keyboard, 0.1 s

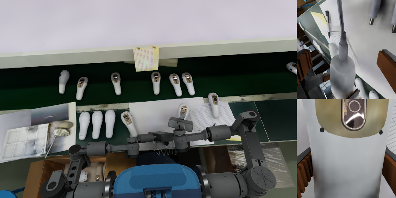R 190 1026 365, 20 85 49, 96 -7 -28, 51. L 138 1031 273, 82 52 22, -57 77 31, 61. Camera 1124, -2 89 46, 100 2 0

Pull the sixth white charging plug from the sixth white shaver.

R> x42 L> d6 f4 w2 x1
